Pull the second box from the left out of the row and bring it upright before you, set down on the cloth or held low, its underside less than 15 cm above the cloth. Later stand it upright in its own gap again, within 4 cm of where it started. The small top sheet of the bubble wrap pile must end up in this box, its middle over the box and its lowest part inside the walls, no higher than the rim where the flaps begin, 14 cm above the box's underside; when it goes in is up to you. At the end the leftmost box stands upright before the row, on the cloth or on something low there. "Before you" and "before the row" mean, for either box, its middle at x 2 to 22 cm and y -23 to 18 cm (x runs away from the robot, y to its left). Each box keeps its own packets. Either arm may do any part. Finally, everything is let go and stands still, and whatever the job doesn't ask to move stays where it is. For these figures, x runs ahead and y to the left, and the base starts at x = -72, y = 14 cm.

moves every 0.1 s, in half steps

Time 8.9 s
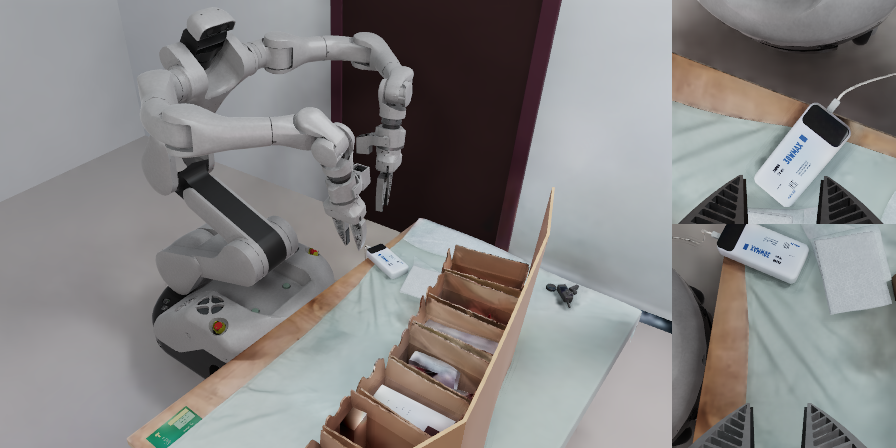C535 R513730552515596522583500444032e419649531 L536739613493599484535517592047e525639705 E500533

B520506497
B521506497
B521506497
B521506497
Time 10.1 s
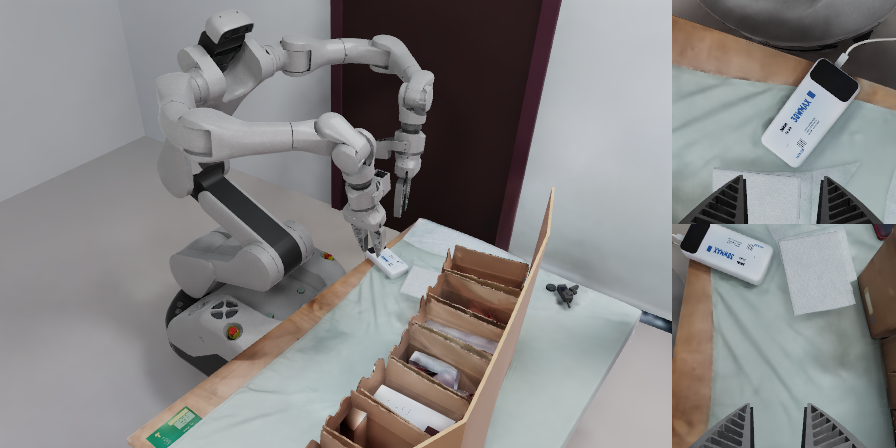C535 R524730545516596522582500443032e430649525 L549739605493599484537517591047e539639698 E500533

B521506497
B521506498
B521506497
B520506497
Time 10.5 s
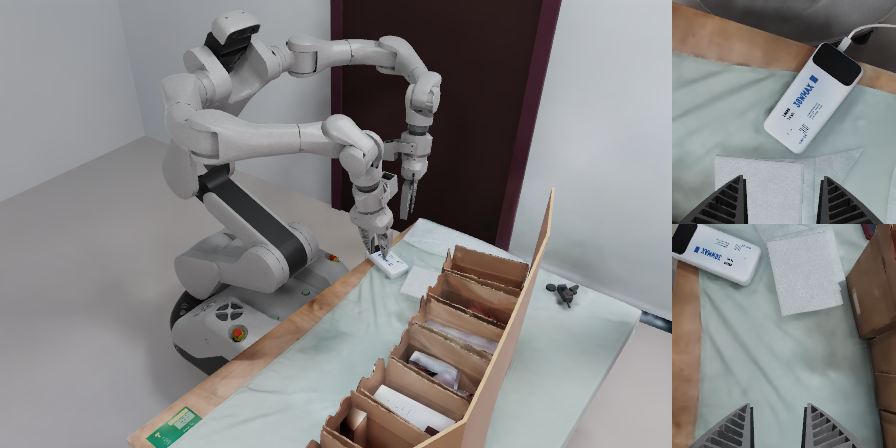C535 R529730542516596522582500442032e434649523 L553739602493599484537517591047e544639695 E500533

B520506497
B520506497
B521506497
B521506497
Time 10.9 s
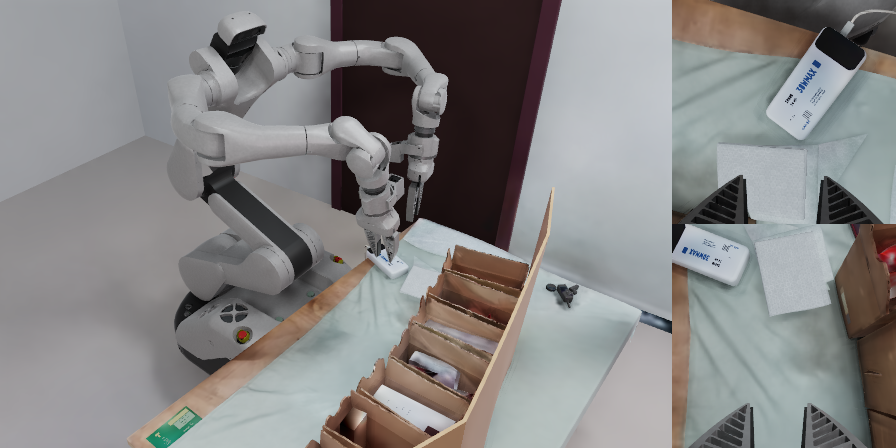C535 R533730539516596521581500442032e438649521 L558739599493599484538517591047e549639692 E500533

B521507497
B521507497
B521507497
B520506498
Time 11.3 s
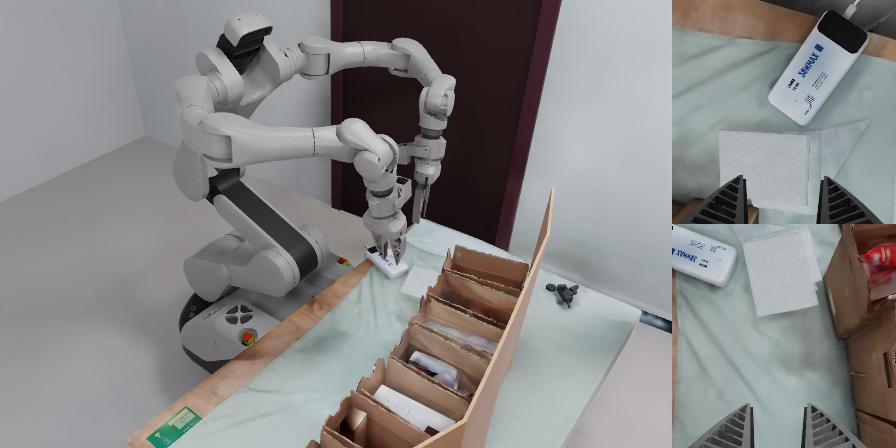C535 R537730537516596521581500441032e442649519 L562739597493599484539517591047e554639690 E500533

B520506497
B520506497
B521506497
B521506497
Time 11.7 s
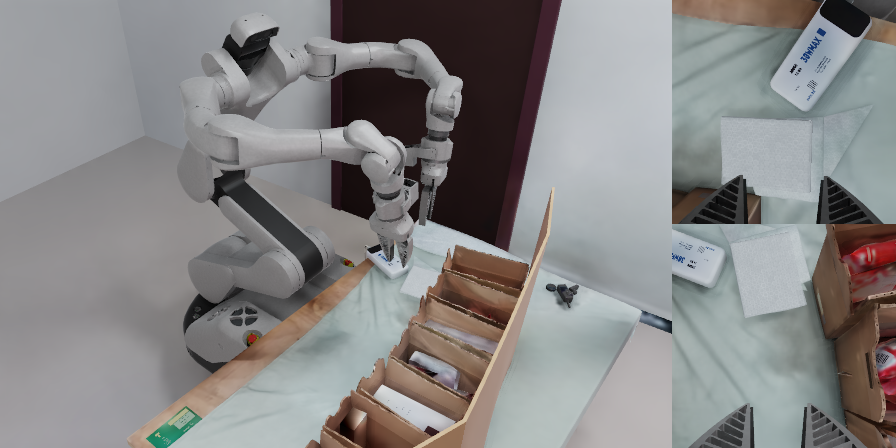C535 R540730535516596521581500441032e445649517 L566739594493599484539517590047e558639687 E500533

B521506497
B521506497
B521506497
B516505498
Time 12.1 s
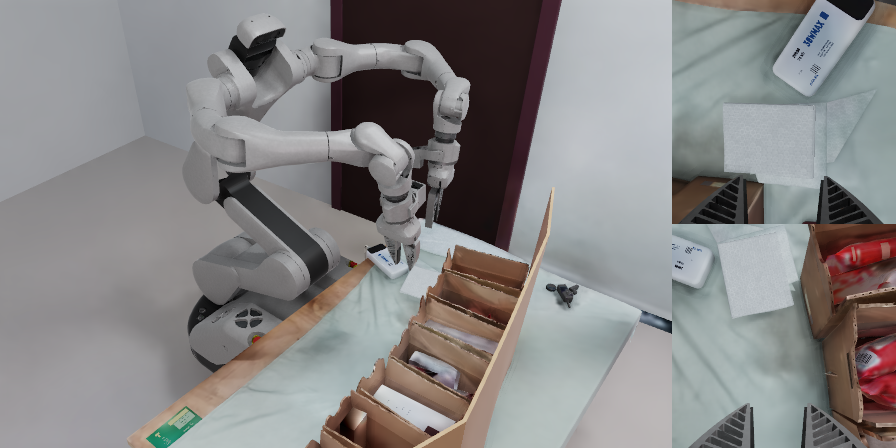C535 R545730531516596521580500440032e449649514 L571739591493599484540517590047e563639684 E500533

B511504499
B506503500
hold
hold
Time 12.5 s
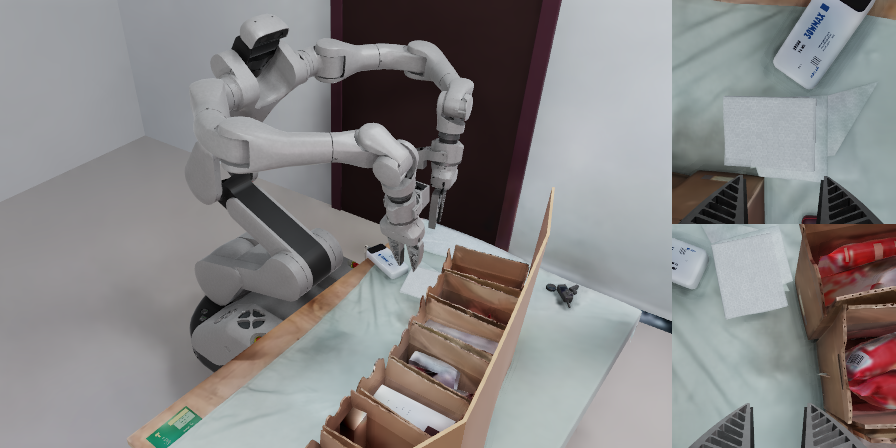C535 R546730531516596521580500440032e452649514 L572739590493599484540517590047e565639683 E500533

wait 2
R517506499 L499512498
R536512500498498501500 L499526498
R565528502 L497562500
R588538501500496503500 L497588500e505514478
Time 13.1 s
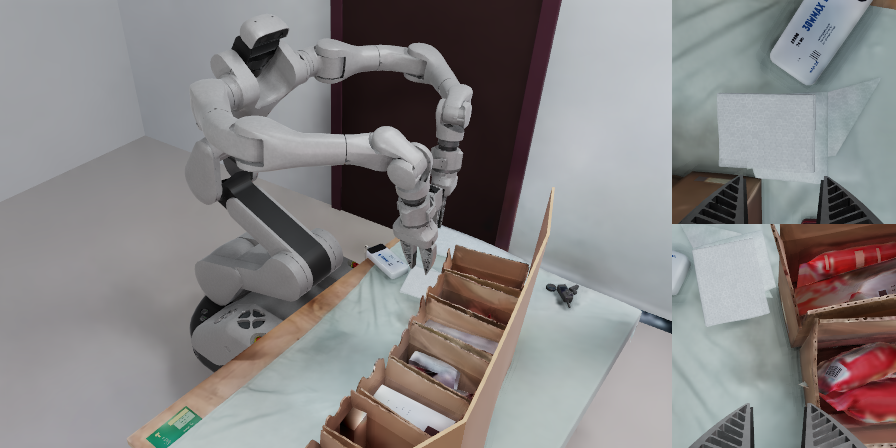C535 R554731529516597520580499440032e458650517 L573744590493598484540517590047e566641683 E500533

R572554509e578520556 L491606502e506518472
R549564517e555522546 L502594490500498500500
R533570519 L499586493
R519586523 L493578498
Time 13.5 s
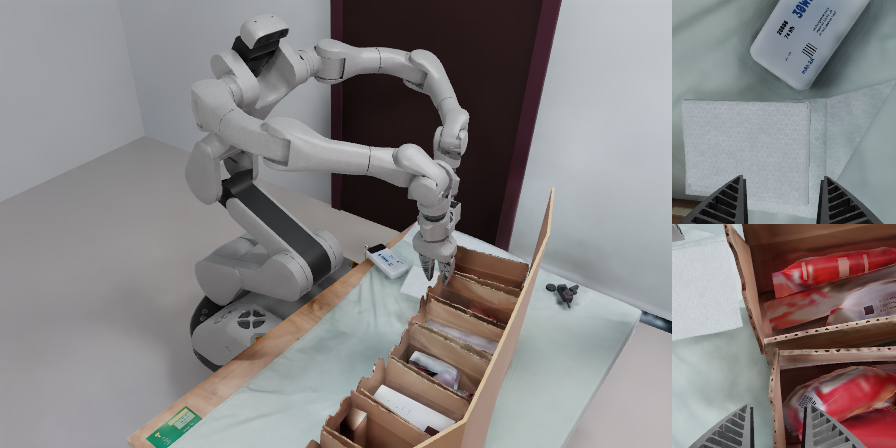C535 R567745531516597520581499442032e471656527 L572766590493599485540517590047e567646677 E500533

R506576521 L494554499
R501552514 L497536500
R501526504 L499518498
R498512501 L497508500
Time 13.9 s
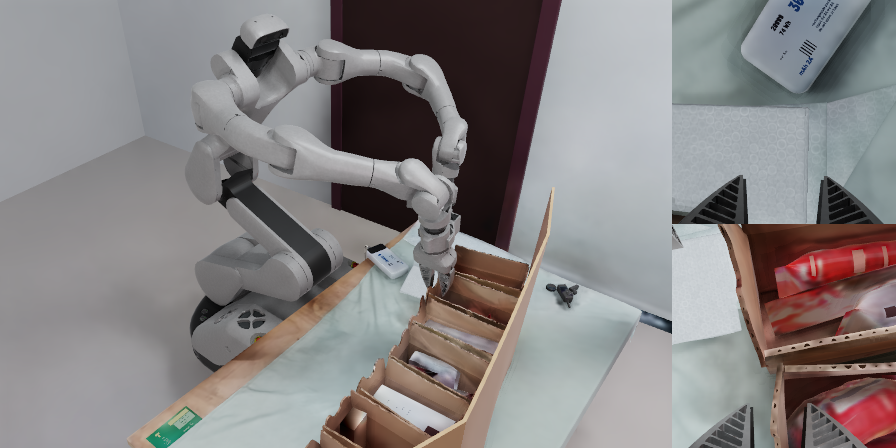C535 R568753534515597521581500442032e473661530 L572772590492599485540517590047e567649675 E500533

R497506500
R497506500
R497506500
R497506497
R499504498
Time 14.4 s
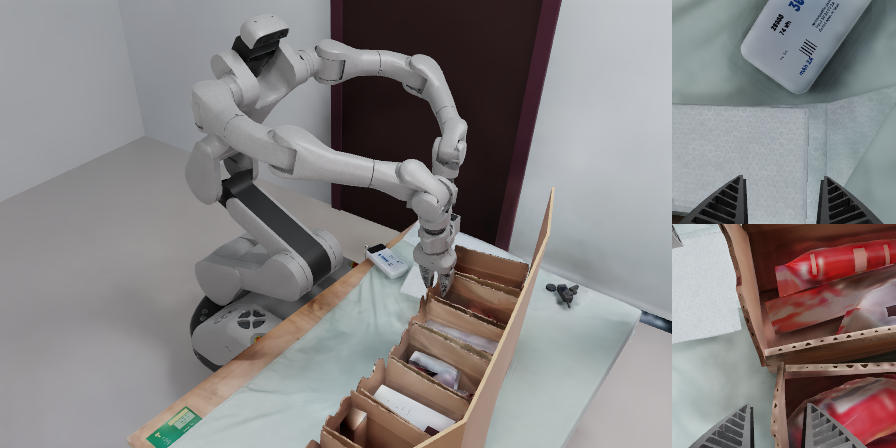C535 R567753534515597521581500442032e473662530 L572772590492599485539517590047e567650675 E500533

hold
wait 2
R501512502 L500514500
R505524503 L500526500
R509542508500498500495 L498536501
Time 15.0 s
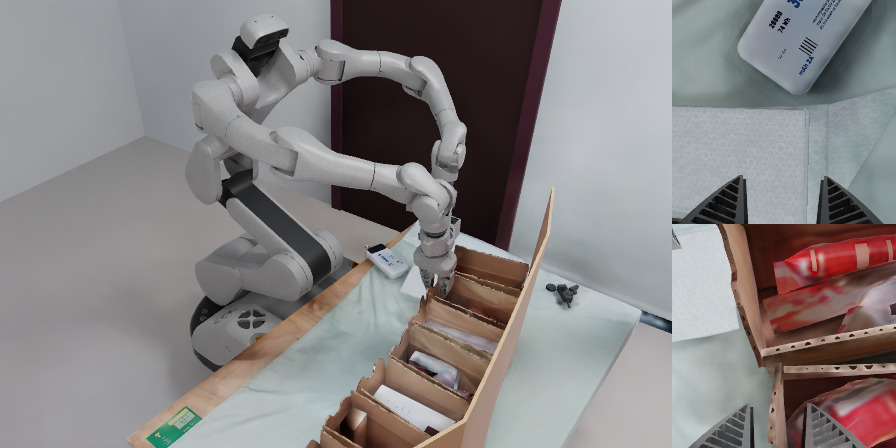C535 R568757534515597521581500442031e474664532 L572775589492599485540517590047e567651674 E500533

R512552511500498500495 L497542500500498500500
R509544511 L497534503
R505530509 L498524501
R504516505502500499490 L501514502500498500461
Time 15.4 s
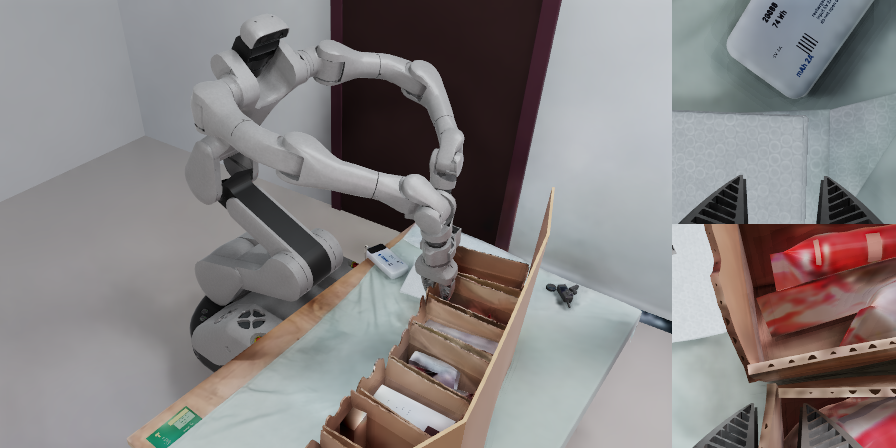C535 R570764535515597521582500442024e476668536 L571781589492599485539517591037e567654673 E500533

R501506502502500499490 L501508502500498500461
R500498500500500500479 L501504502500500500481
R502494499500500500484
R502494499500500500494
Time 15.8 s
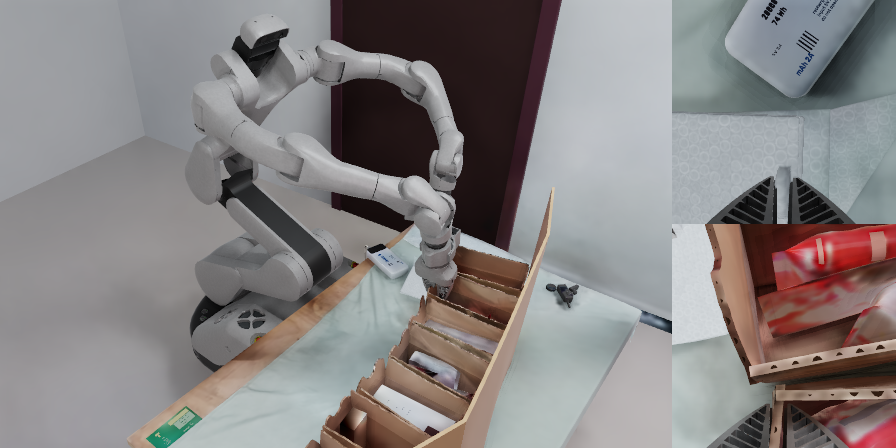C535 R569765536515597521582500443007e476669536 L571782589493599485538517591008e567654673 E500533

R502496499500500500494e502486496
R502496499500500500494e502486496
R504492499
R503494500
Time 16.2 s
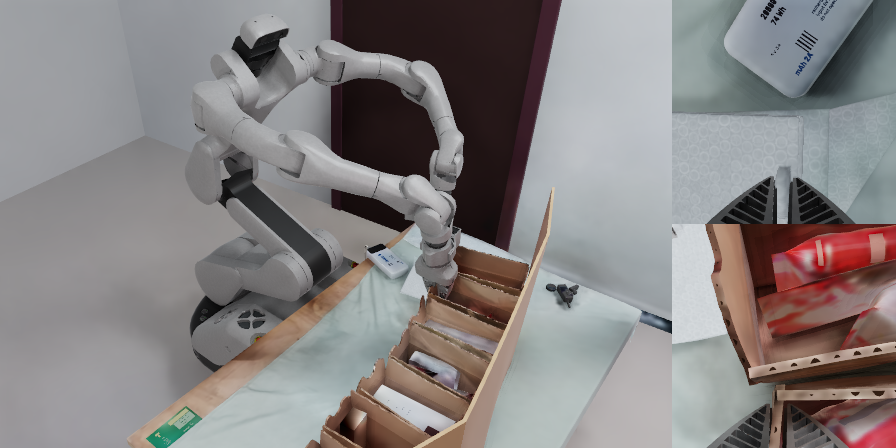C535 R570764535515597521582500443007e477667536 L571782590493599485539517591008e567654673 E500533

hold
hold
hold
hold
